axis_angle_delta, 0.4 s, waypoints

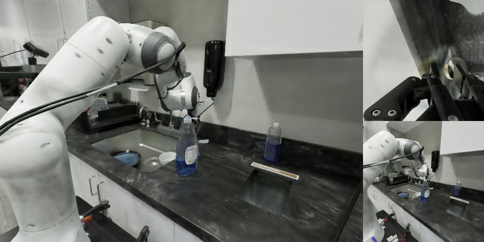R 817 65 259, 58 11 -81, -78 39 -50, 28. Camera -118 -450 558, 80 53 -27, 56 -83 1

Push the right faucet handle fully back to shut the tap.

position: 2.4 0.3 -0.1; rotation: 0.95 0.03 -0.32 0.7
